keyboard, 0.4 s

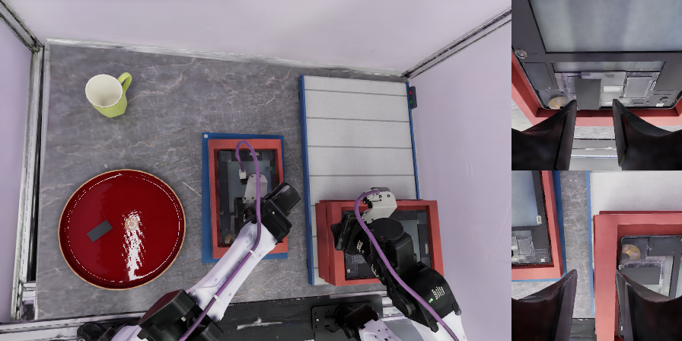R 381 696 -33, -1 83 56, 100 0 2, 39. L 178 852 -44, 0 100 4, 100 0 5, 36. Camera 900, 23 96 13, 97 -23 0

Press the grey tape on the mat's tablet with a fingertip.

L> a1 f16 x1
